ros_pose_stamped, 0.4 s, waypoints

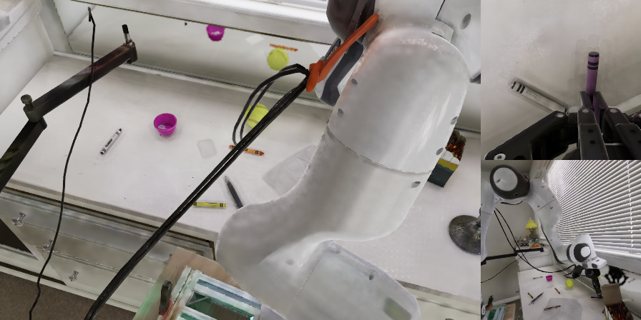R 599 23 43, 18 -9 -98, 44 90 0, 8. Camera -219 -1 846, 56 24 -79, 40 -92 0
pose: {position: {x: 0.5987, y: 0.0231, z: 0.0433}, orientation: {x: 0.224, y: 0.969, z: -0.023, w: 0.100}}
gripper: {position: 0.0078}

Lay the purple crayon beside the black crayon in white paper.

pose: {position: {x: 0.5820, y: 0.0217, z: 0.0517}, orientation: {x: 0.217, y: 0.972, z: -0.023, w: 0.087}}
gripper: {position: 0.0000}
